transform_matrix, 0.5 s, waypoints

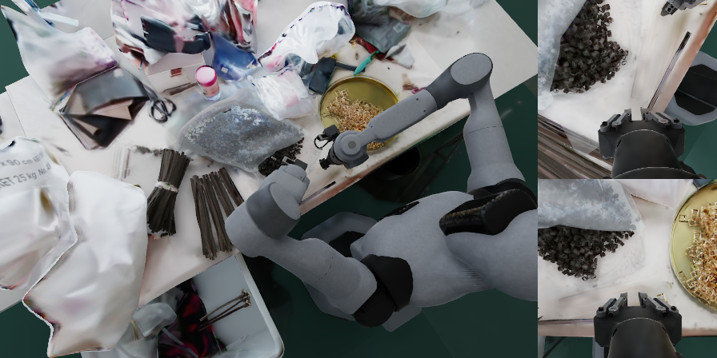R 372 -7 58, 13 0 -99, 2 -100 0, 23. L 331 192 56, -1 -1 -100, -86 -51 2, 20. Camera 192 348 1218, 20 -12 -97, -51 -86 0
right matrix: 0.991 0.019 0.134 0.372 0.019 -1.000 0.000 -0.007 0.134 0.002 -0.991 0.058; gripper: 0.023
left matrix: 0.510 -0.860 -0.014 0.331 -0.860 -0.510 -0.009 0.192 0.001 0.017 -1.000 0.056; gripper: 0.020

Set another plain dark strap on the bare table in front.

right matrix: 0.901 -0.433 0.008 0.398 -0.433 -0.901 -0.002 0.109 0.008 -0.001 -1.000 0.044; gripper: 0.022
left matrix: 0.968 -0.249 -0.005 0.400 -0.249 -0.968 -0.004 0.316 -0.004 0.005 -1.000 0.055
